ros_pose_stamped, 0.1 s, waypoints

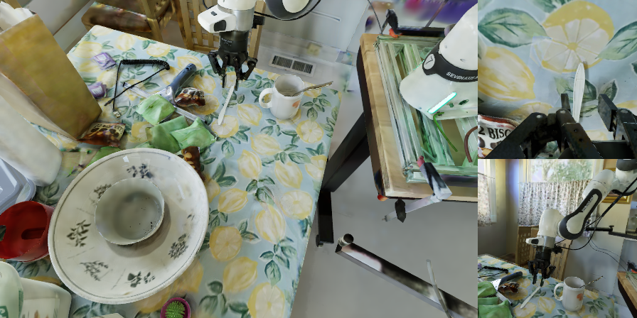R 551 -6 36, 4 25 -97, -98 20 1, 36. Camera 498 535 621, 2 -45 -89, -100 -7 1
pose: {position: {x: 0.5512, y: -0.0062, z: 0.0364}, orientation: {x: -0.625, y: 0.770, z: 0.085, w: 0.095}}
gripper: {position: 0.0359}

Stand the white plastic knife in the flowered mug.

pose: {position: {x: 0.5522, y: -0.0050, z: 0.0274}, orientation: {x: -0.624, y: 0.771, z: 0.082, w: 0.099}}
gripper: {position: 0.0358}
